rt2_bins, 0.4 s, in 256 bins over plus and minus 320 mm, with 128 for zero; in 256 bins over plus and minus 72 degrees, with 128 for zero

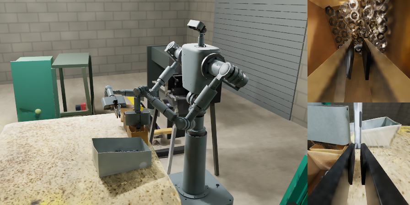R 569 -29 164, -1 94 -35, 100 1 1, 8. L 468 75 41, 0 0 -100, 98 -22 0, 13. Camera 938 1679 887, -32 -88 -34, -94 34 0

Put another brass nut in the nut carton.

0 128 128 128 128 128 128 255 128 128 128 128 128 128 162
